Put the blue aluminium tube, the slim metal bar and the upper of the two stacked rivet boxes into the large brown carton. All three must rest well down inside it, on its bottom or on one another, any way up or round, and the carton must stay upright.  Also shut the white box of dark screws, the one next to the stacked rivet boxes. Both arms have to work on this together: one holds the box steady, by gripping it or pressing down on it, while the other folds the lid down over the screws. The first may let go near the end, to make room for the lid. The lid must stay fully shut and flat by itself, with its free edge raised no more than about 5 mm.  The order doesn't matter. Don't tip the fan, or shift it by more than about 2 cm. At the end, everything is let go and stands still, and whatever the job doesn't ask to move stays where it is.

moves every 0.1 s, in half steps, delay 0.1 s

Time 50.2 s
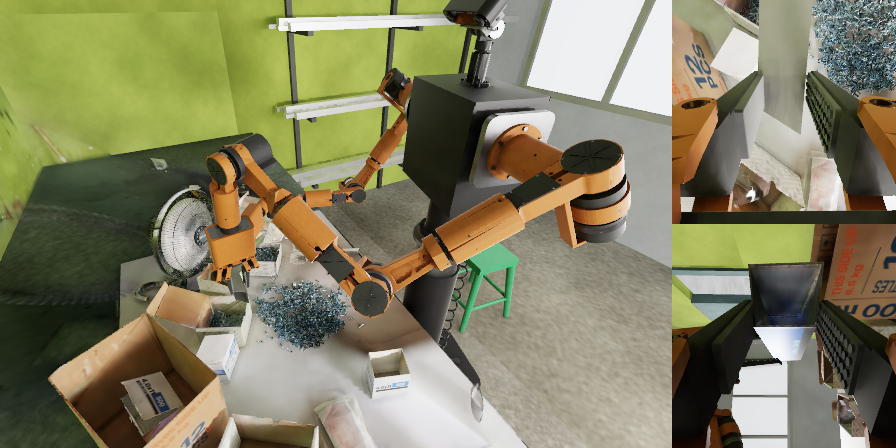C535 R429639411481502402500600502041e518648513 L444638383487597521584500554028e515598341 E500552

R500500500500500500519
R498500499500500500505
hold
hold
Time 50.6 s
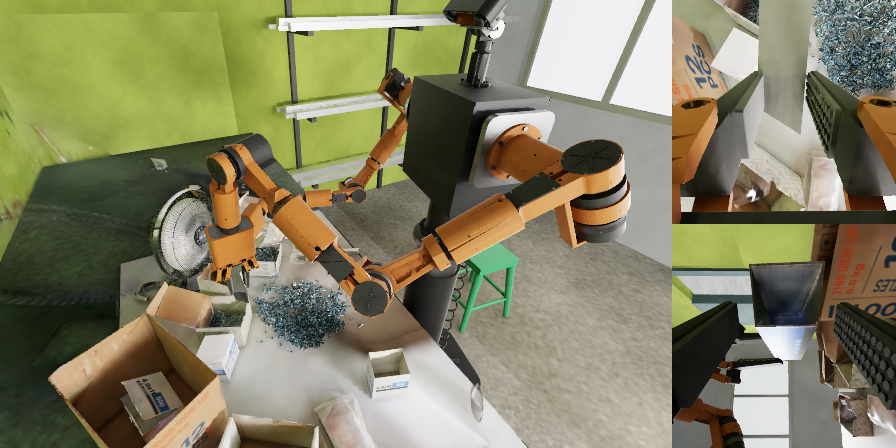C535 R429639411482502402500600502061e519649513 L444638383487597521584500554028e515598341 E500552

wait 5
R504502524 L498500499
R509500544 L498498499
R516506558504500499500 L500494500
R525508564509496498500 L500494500
R525508564511496499500 L500494500
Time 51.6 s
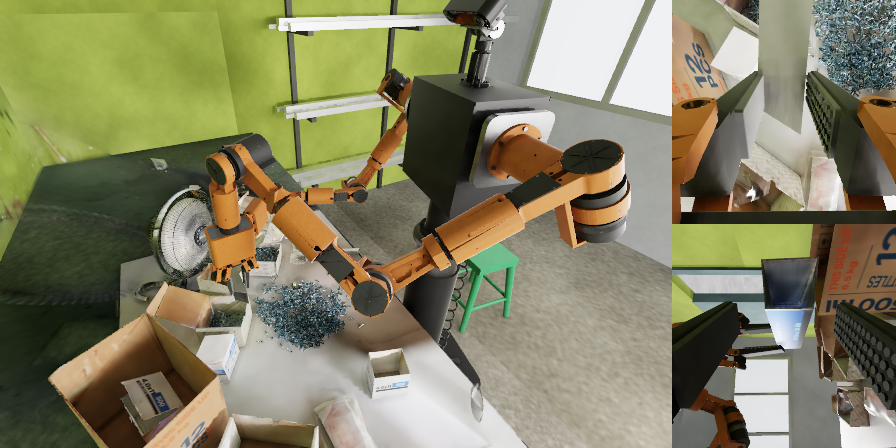C535 R432639420483503402501600503061e520651519 L444638383487597520584500554028e515598341 E500552

R535512557521492499500 L500496477500496500490
R548518547530486497500 L499500454500492500490
R547518541533486498500 L499502438500488500490
R542518536532488498500 L501504430500486500490
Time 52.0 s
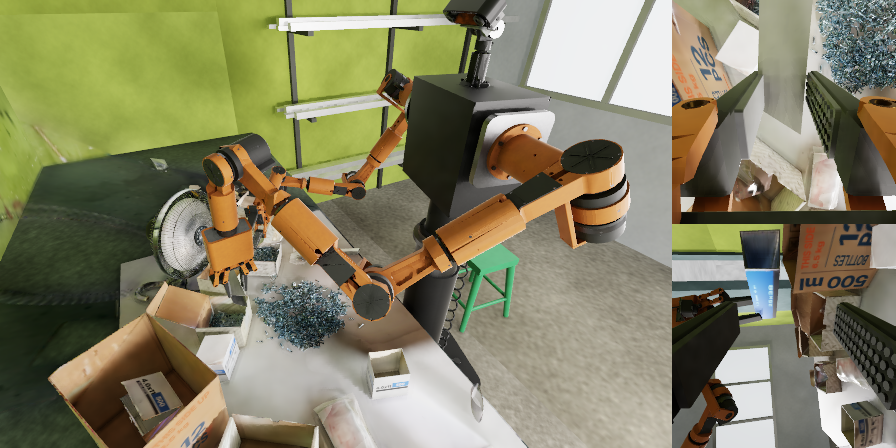C535 R440642431490520402503598519061e519652529 L444637378487597520582500557028e515598338 E500552

R526512521519492499500 L501504455500492500490
R528512522521490499500 L499504454498492500490
R540514531528488497500 L499504438500488500490
R525508523519492499500 L501502455500492500490
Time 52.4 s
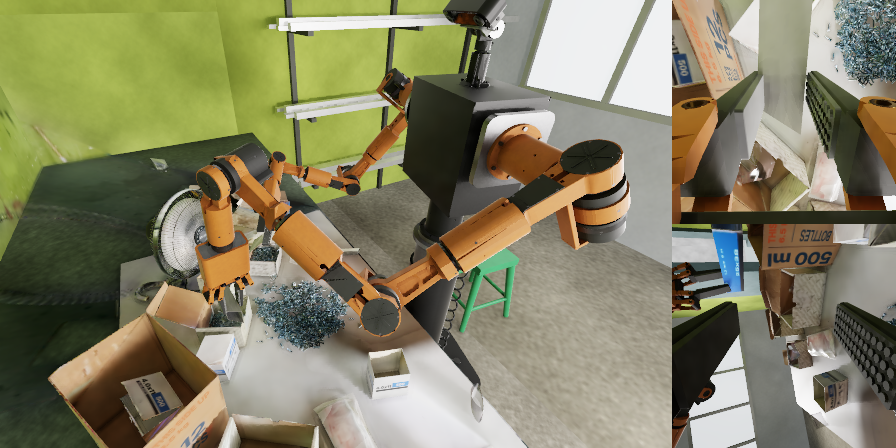C535 R448644437498537407503593537061e514651534 L444637366485597519578500563028e518599332 E500552

R528510521519492499500 L501504455500492500490
R540514529528488497500 L499504440500488500490
R525508523521492499500 L500504452500490500490
R527508523519492499500 L499504454500492500490
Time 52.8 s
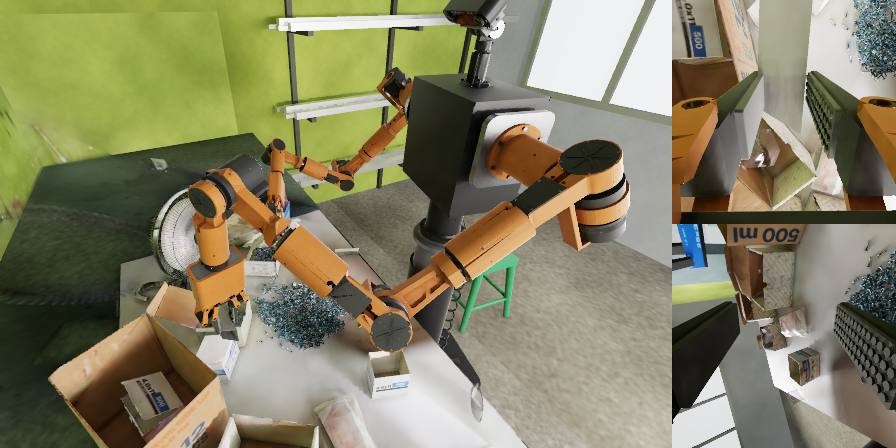C535 R455646442505552415501585552061e508648538 L444638355484597517573500568028e520599326 E500552

R540514531526488496500 L499504438500488500490e511506480
R526508521519490499500 L501502455500490500490e509506490
R528510521521490499500 L501504455500492500490
R540514529528488497500 L499504438500488500490
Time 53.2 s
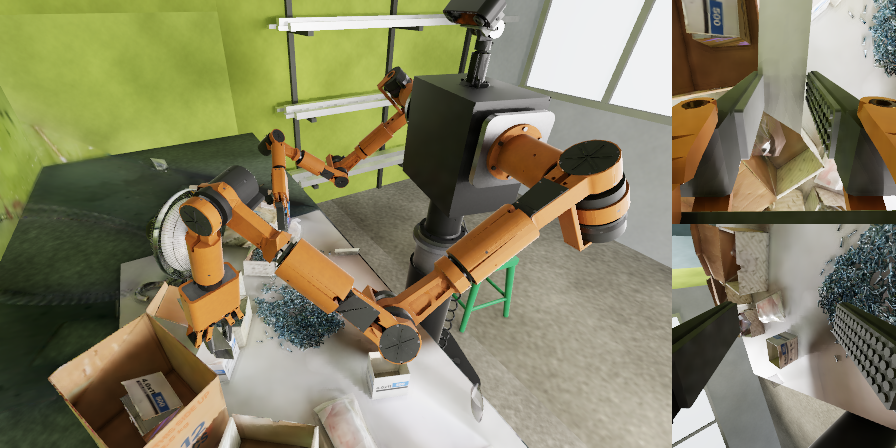C535 R461648447512564424499576564061e503644538 L444638345482597516568500573028e522600323 E500552

R526508521519492499500 L501502455500492500490
R528508521519492499500 L501502455500492500490
R540514531528488497500 L499504438500488500490
R526508521519492499500 L499504454500492500490
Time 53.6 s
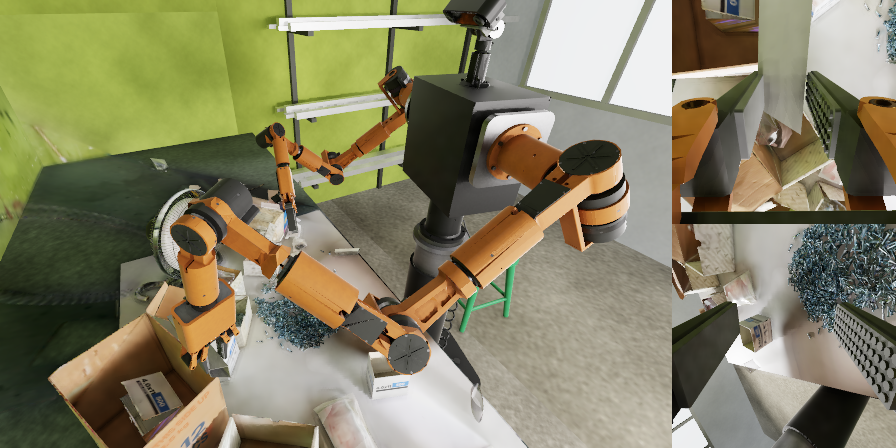C535 R469651453519576438496564577061e498641538 L444639335482597515563500578028e524600319 E500552

R528508521519492499500 L501502455500492500490
R540512531526488496500 L501504438500488500490
R528506520519490499500 L499504454498490500490
R528508519519490499496 L499502454498492500490
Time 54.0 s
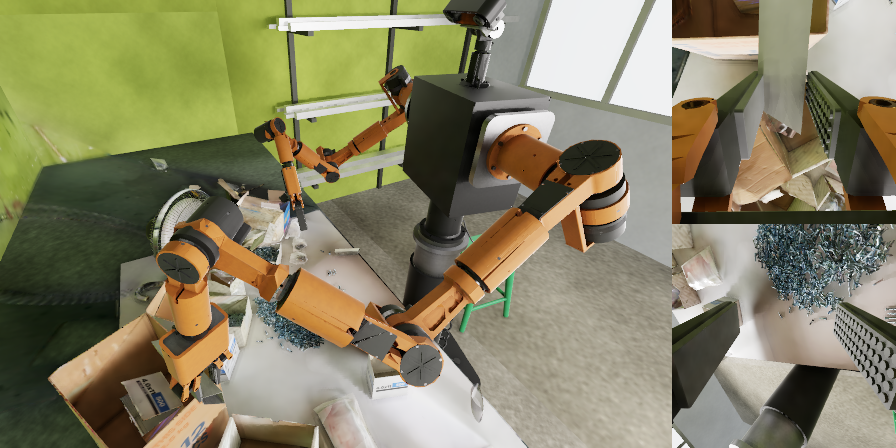C535 R475653459525584452491551585061e494637535 L445640323481597514557500582028e526599314 E500552

R540514531528488497500 L499502438500490500490
R528508521519492497500 L501502455500492500490
R528508521519492497500 L501502455500490502490
R540512531528488497500 L499504438500488500490
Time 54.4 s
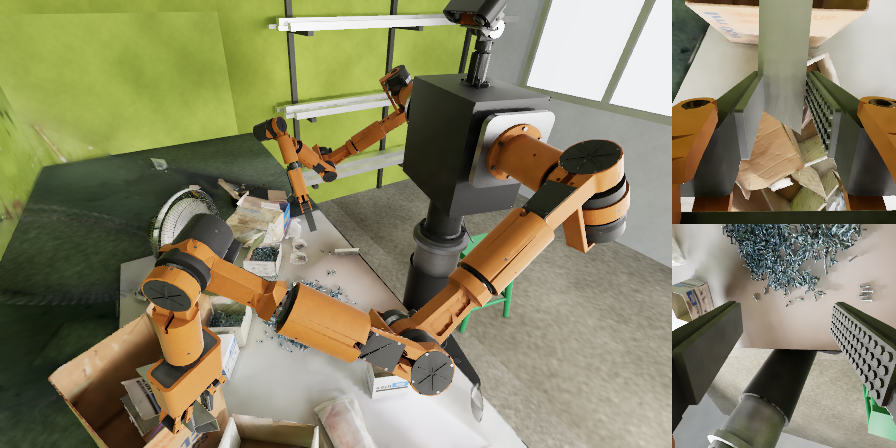C535 R482655464529590468485538592058e491635531 L444641313480597512551500586028e528597310 E500552

R528508520519490499500 L499504454500492500490
R526508519517492498500 L499500456500492500490
R534510527523490498500 L501502447500490500490
R529508522519490497500 L501502457500490500490e501494494
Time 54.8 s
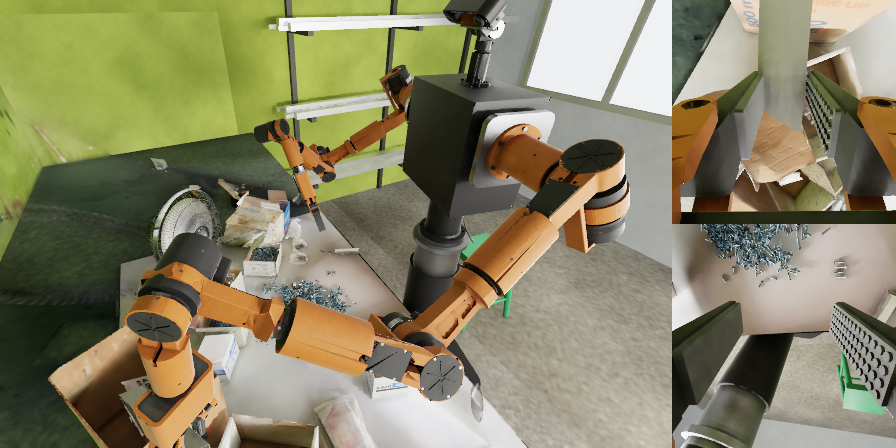C535 R489657469533593485479523595058e490633527 L444641303479597511545500589028e529594308 E500552

R524508519517492498500 L500502469500494500490e500498500
R524508519517494498500 L499500479
R523506516515494498500 L498500483500496502490
R519506513513494499500 L500502485
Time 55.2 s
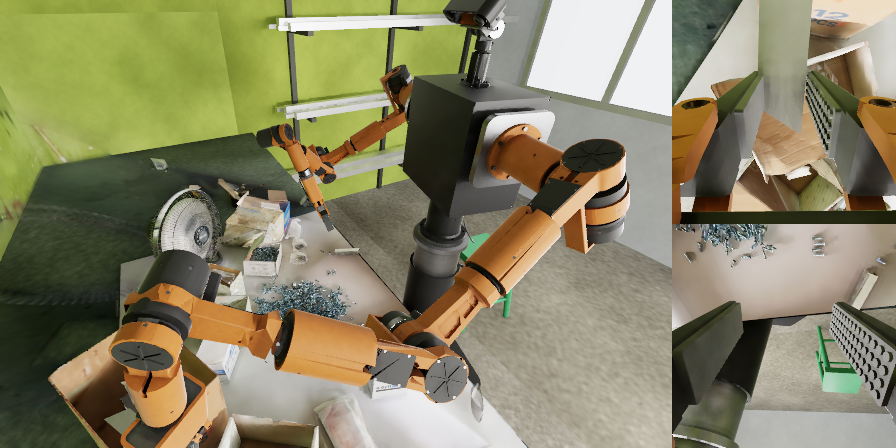C535 R494658473535594499474511596058e490633524 L444641297479597509542500591028e530593306 E500552

R514504510509496498500 L501502490
R510504509507496498500e490492506 L499500496
R508504508506496500500e487492509
R506502508506498500500
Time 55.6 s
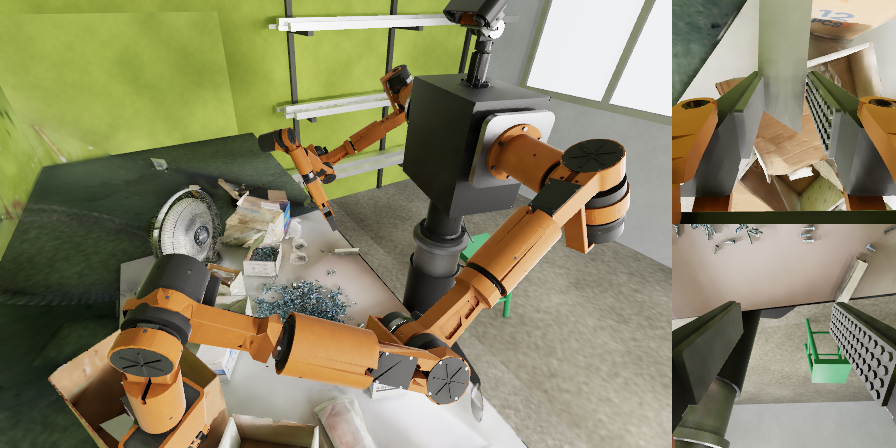C535 R497659476536593507471504596058e490632522 L444642295478597509541501591028e530593306 E500552

R509502506506498500500
R509504506506498500500
R507504506
R503502503e490494508
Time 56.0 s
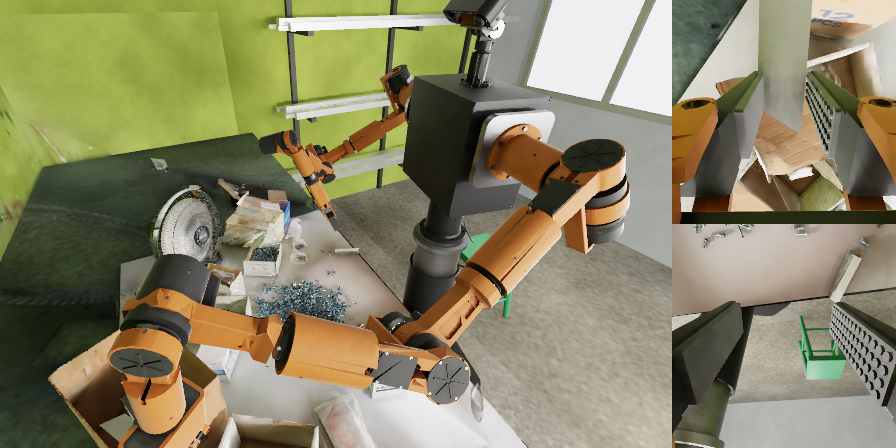C535 R499659477536593511470501595058e489632522 L444642295478597509541501591028e530593306 E500552

Re490492508
hold
hold
B502496494
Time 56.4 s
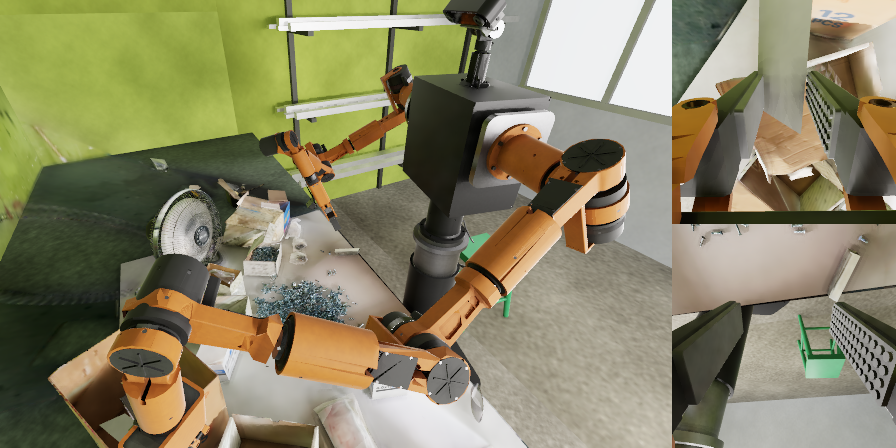C535 R499659477536592511470500595058e489631524 L444642295478597509541501591028e529593306 E500552

B504491489
B505486484
B506483482
B506481480
B506481479
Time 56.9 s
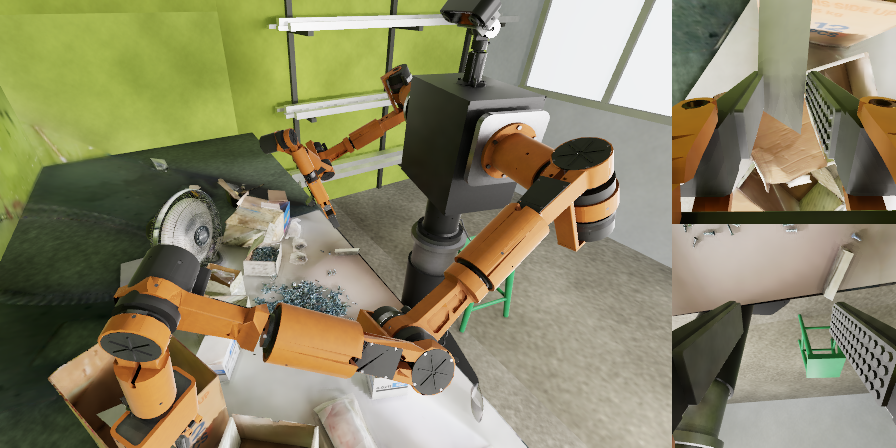C535 R498659482537592511472500596058e489631528 L440642300478597509542501591028e525593309 E500552

B506481479
B507481480
B507481480
B507481480
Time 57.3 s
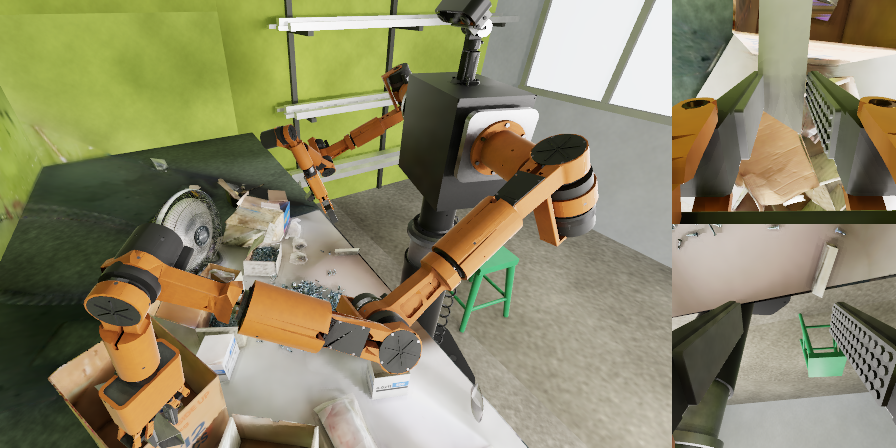C535 R497659489537592509476500597058e490631536 L431642310479597510546501589028e517593316 E500552

B506481480
B506481480
B506481479
B506482479
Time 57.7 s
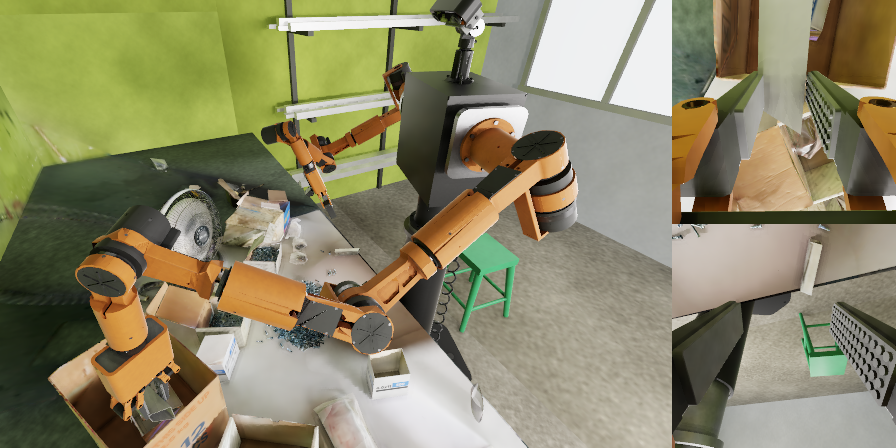C535 R496659496537592508480500598058e490631543 L423642320479597511549501587028e510593323 E500552

B507482479
B507482480
B507481480
B507481480
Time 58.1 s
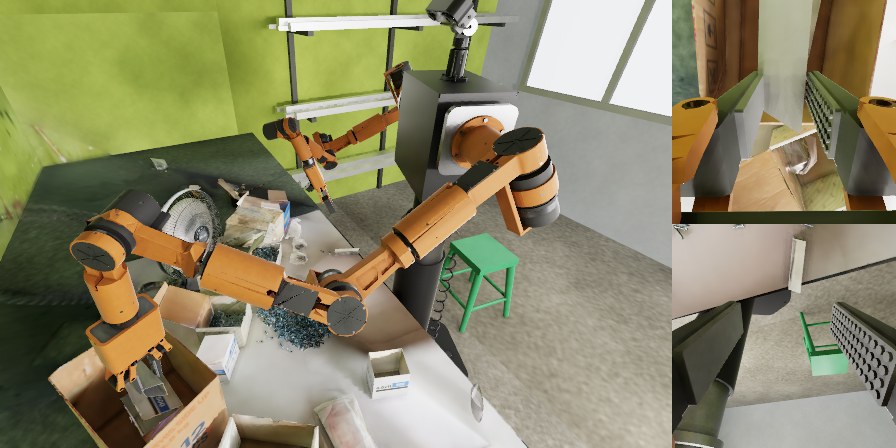C535 R496659504538592506484500599058e492631551 L416642330480597512553501585028e502593329 E500552

B505486485
B504491491
B502495495
hold
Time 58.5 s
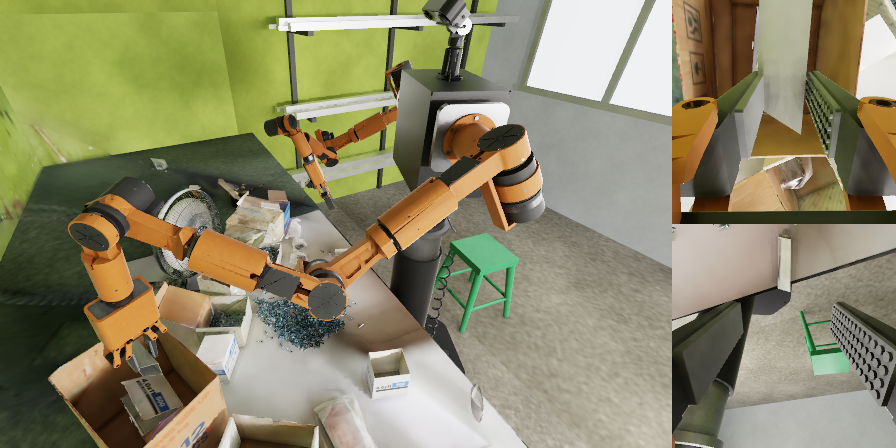C535 R495659510538592505487500599058e493631557 L410642340480597513556501583028e496593335 E500552

hold
hold
hold
R502512500502498500500 L502520498500498498490
R502524500 L502538498
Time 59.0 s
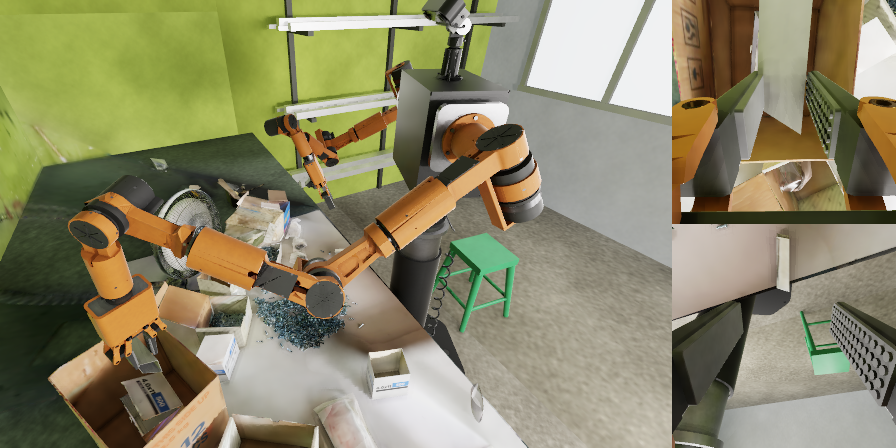C535 R496660510538592505487500599058e493631558 L409642340480597513556501583028e496594336 E500552

R502536500 L502556500
R504546500 L504568500502498500490
R504538500 L504556500
R504536500 L502556500
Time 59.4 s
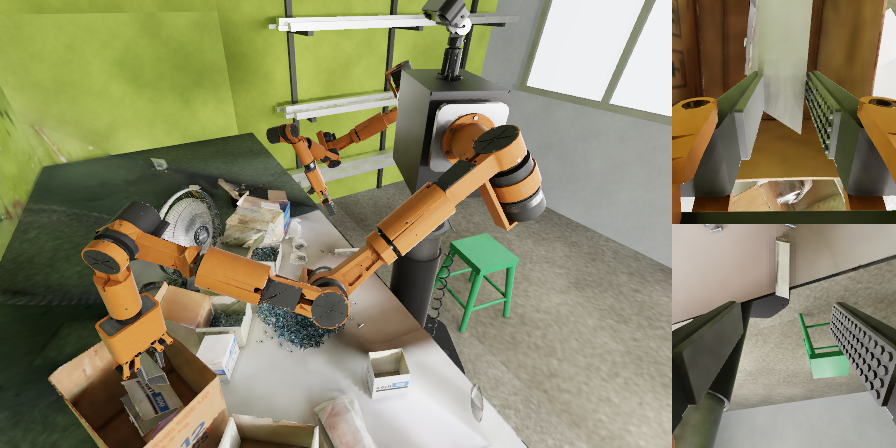C535 R496667510538592506486499599058e496634560 L410654340481597513555499584028e498599336 E500552

R504542500 L502566500
R504538500 L502558500
R504538500 L500556500
R504544500 L500566502
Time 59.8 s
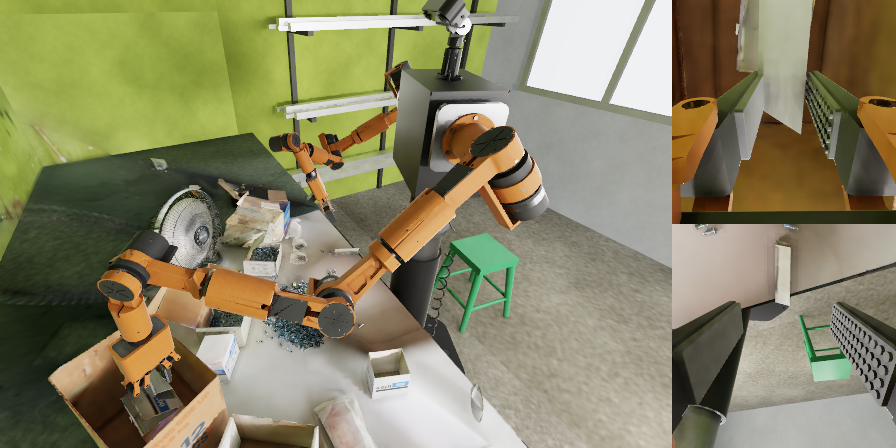C535 R497675510537593506486499599058e498637562 L410665339480597513554500584028e500605337 E500552

R504536500 L502556500
R504538500 L502552500
R504544500 L500552500
R506536502500498498500 L500538502
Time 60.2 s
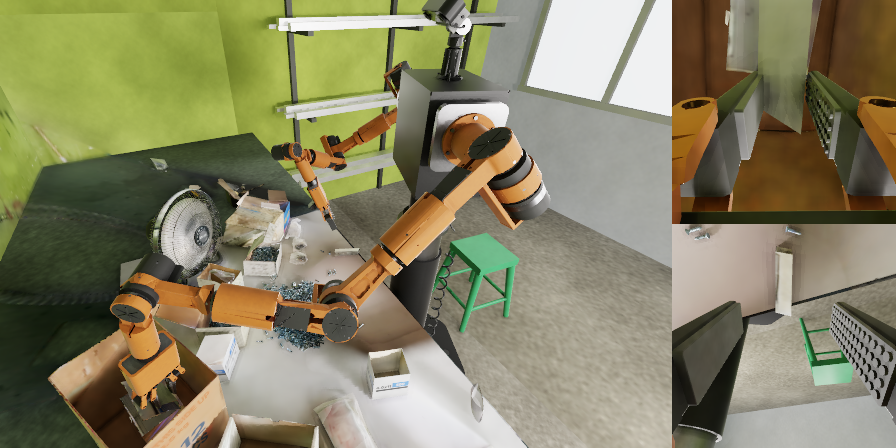C535 R498683510537593506486500599058e501639564 L410677339480597513554500584028e502609338 E500552

R504530500500498500495 L502528500
R502530500502500500495 L500520500
R502526500 L500516500
R502522500 L500514500
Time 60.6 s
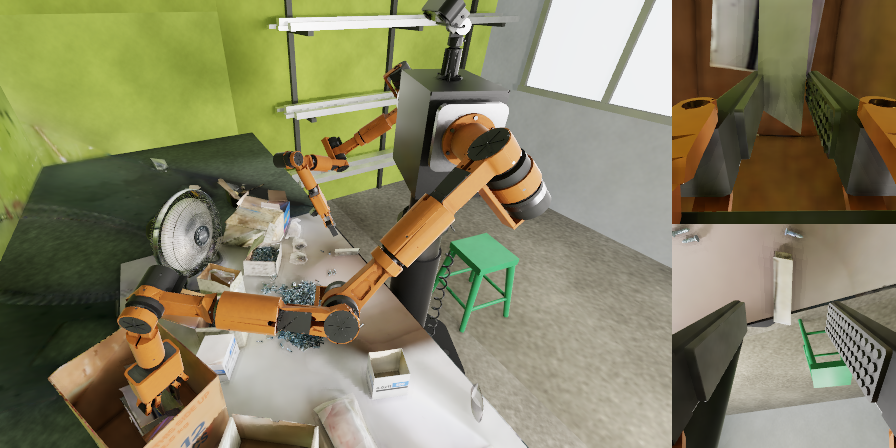C535 R498690510538592507485499599053e503641565 L410682339480597513554500584028e502611339 E500552

R502518500 L500512500
R502514500 L500510500
R502512500 L500508500
R502512500 L500506500
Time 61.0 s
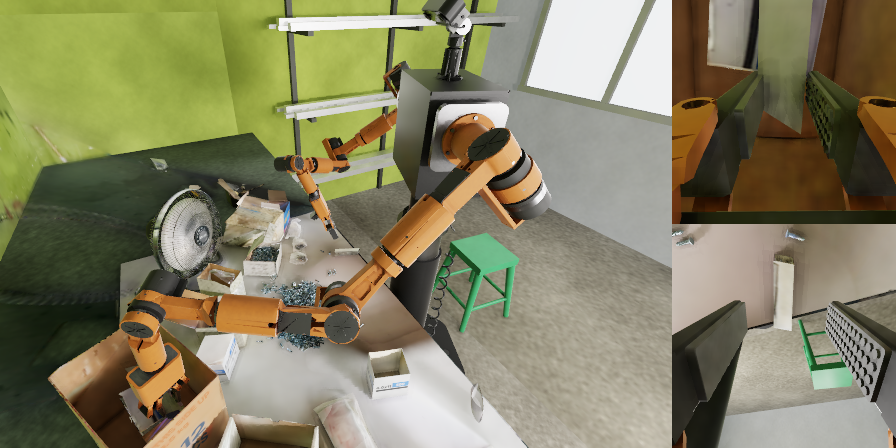C535 R499693510538592507485499599053e504642566 L410684339480597513554500584028e502611339 E500552

R500510500 L500506502
R500510500 L500508502
R500508500 L500506500
R500504502
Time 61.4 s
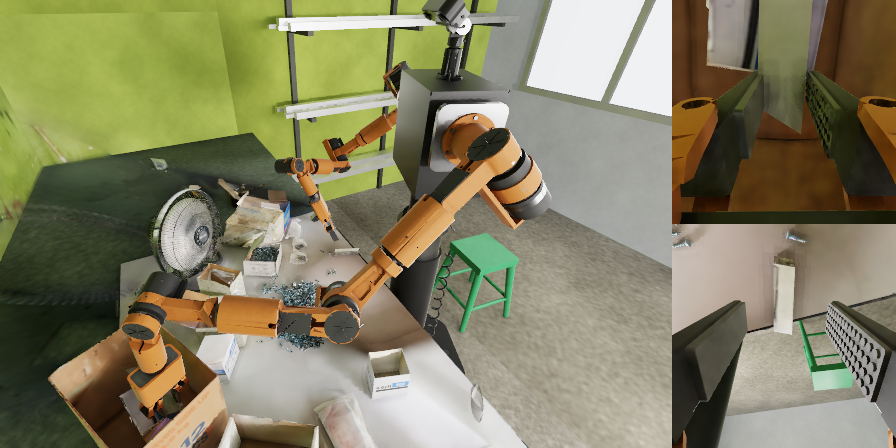C535 R499695510538592507485499599053e505642566 L410685340480597513554500584028e503611339 E500552

hold
hold
hold
L500500500500500500514
L502502500500500500513
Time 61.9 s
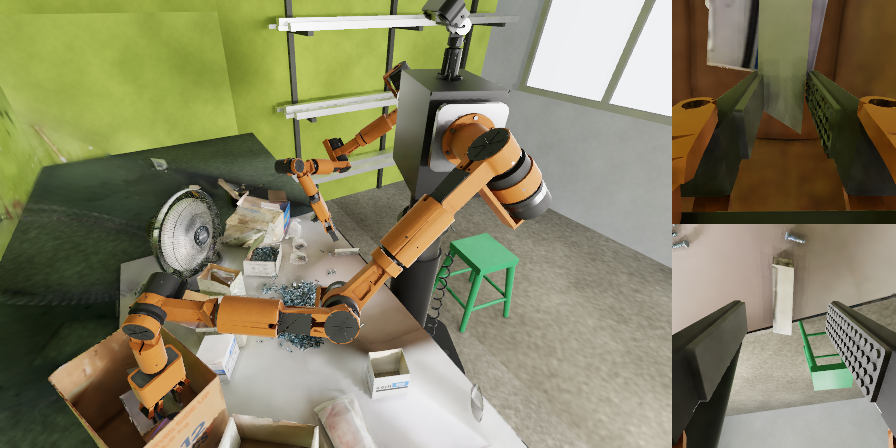C535 R499695510538592507486499599053e505642566 L410686340480597513554500584028e503612339 E500552

L500500500500500500511
hold
hold
hold
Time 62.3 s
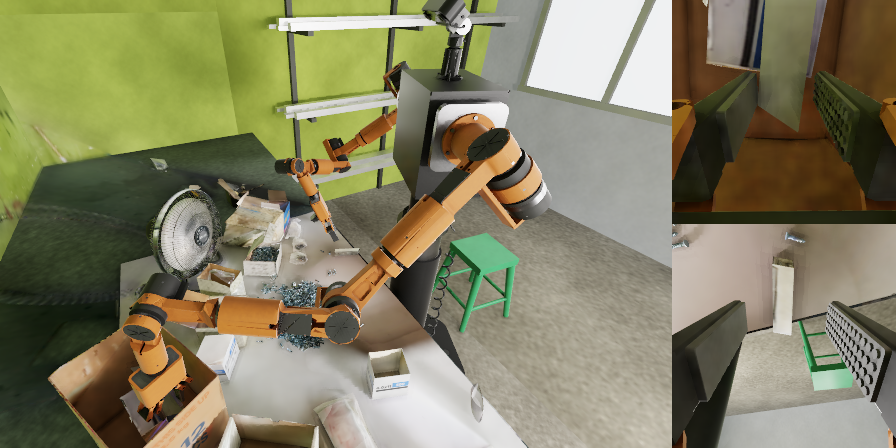C535 R499695510538592507486499599053e505643566 L410686340480597513554499584038e503612339 E500552

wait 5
R504516498 L500486500
R508530501 L500470500
R514548501498500500495 L498448500
R518560501498500500495 L500434500
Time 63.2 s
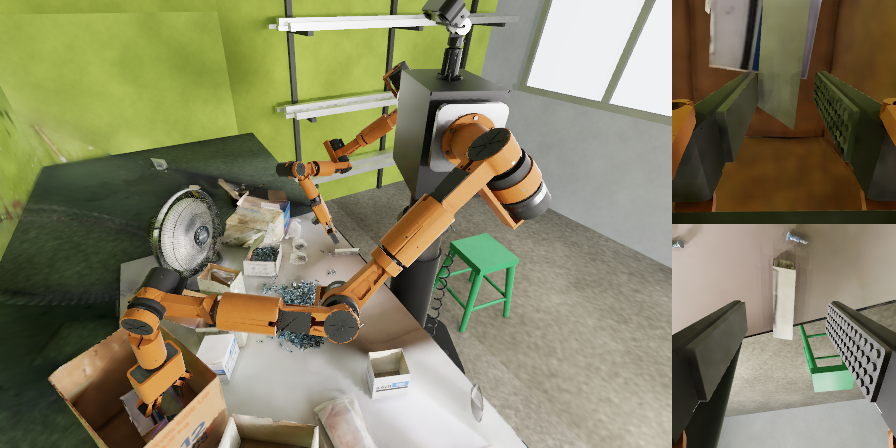C535 R500700510538592506485499599052e507644567 L410682340481597514555499584038e502611339 E500552

R514542503 L498454500
R512532503 L498456500
R510534501 L498442500
R510526501 L498454500
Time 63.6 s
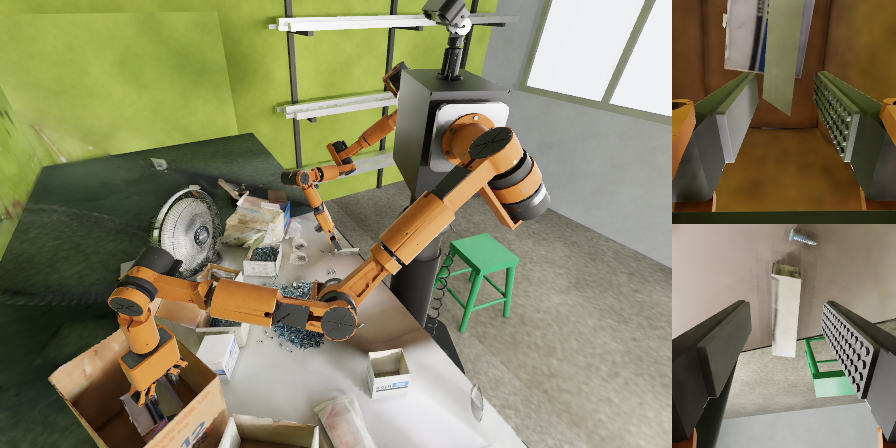C535 R503709510538592506485500599047e511647569 L410671340481597513555499584038e501607338 E500552

R508520501 L500464500
R506518500 L500462500
R506516502 L500466500
R506512502 L498472500
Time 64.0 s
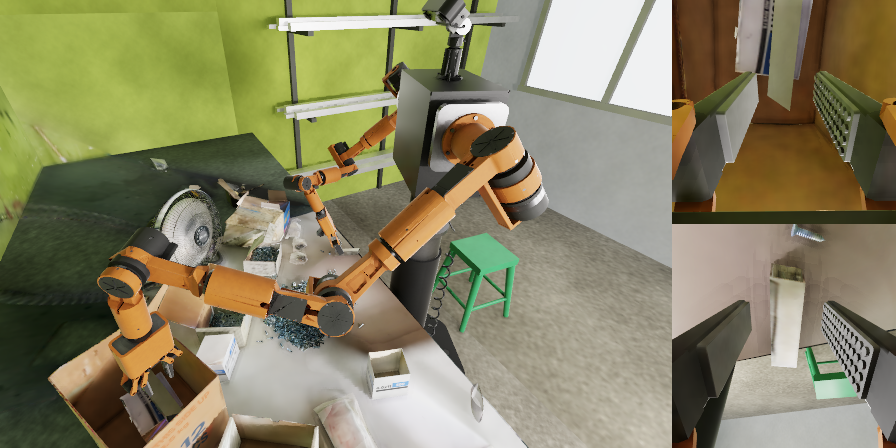C535 R504713510538592506485500599047e513648569 L410662340481597513555499584038e500604337 E500552

R504510500 L500478500
R504508500 L500482500
R502508500 L500486502
R502506500 L500490500
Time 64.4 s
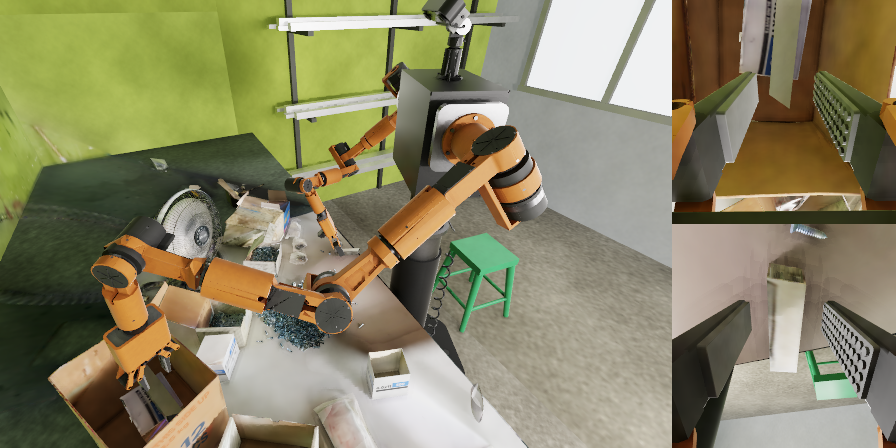C535 R505715510538592506485500599047e514648570 L410658340481597513555500584038e499602337 E500552

R502506500 L500490500
R502506500 L498490500
R502504502 L500490500
R502504500 L500490500
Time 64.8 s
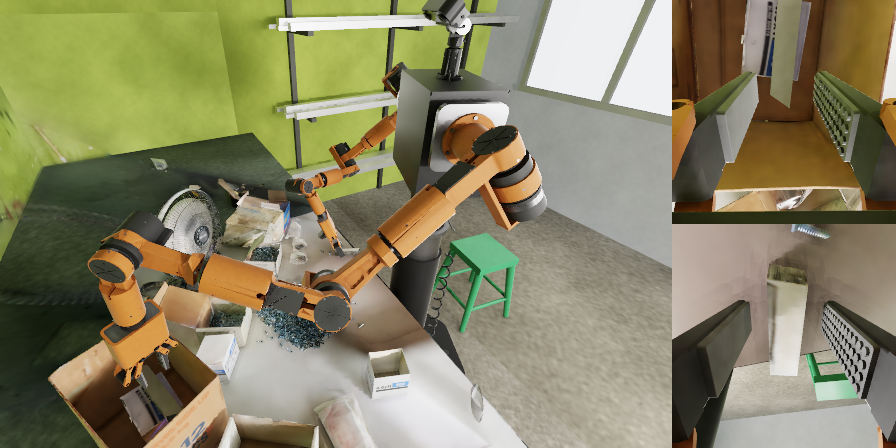C535 R505716510538592506485500599047e514649570 L410656340480597513555500584038e498601336 E500552

hold
hold
hold
hold
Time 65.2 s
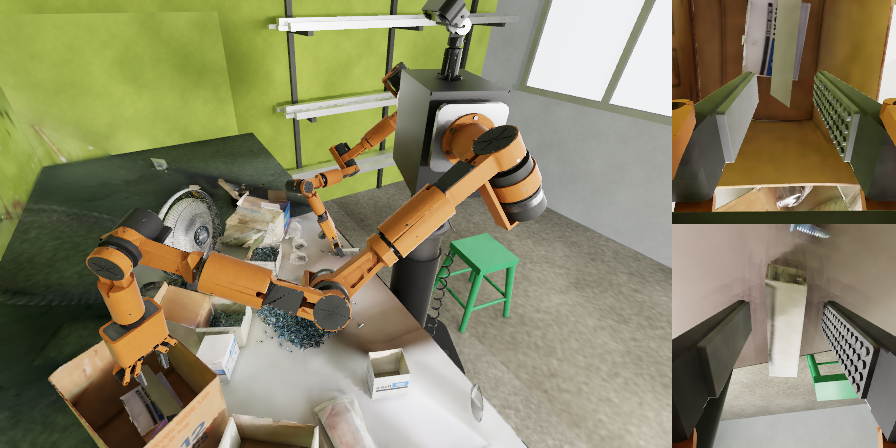C535 R506716510538592506485500599047e514649570 L410655340480597513555500584038e498600336 E500552

R500500500500500500465
R500500500500500500465
R500502500500500500476
R500502500500500500490
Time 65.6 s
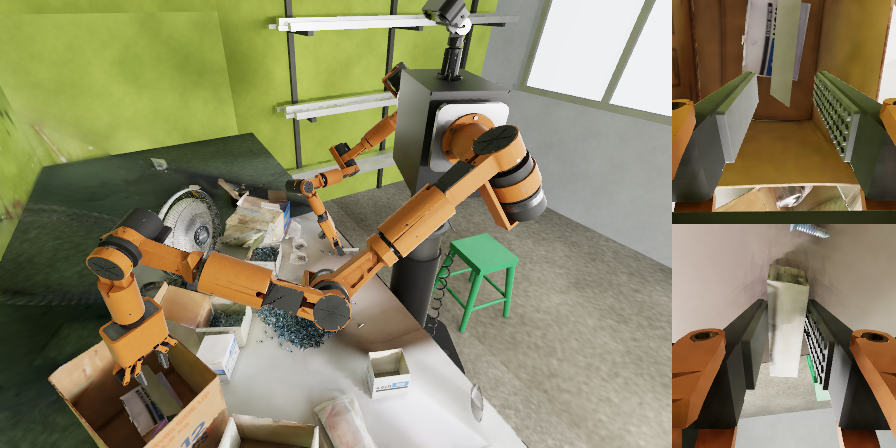C535 R506716510538592506485500599023e514649570 L410655340480597513555500584038e498600336 E500552

R500500500500500500490
R500500500500500500490
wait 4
R500476500500504500490 L500480500
R500452500500508500490 L500458500
R500422500500512500490 L508440523500504500500
R500398502500518500490 L519432547500508500500
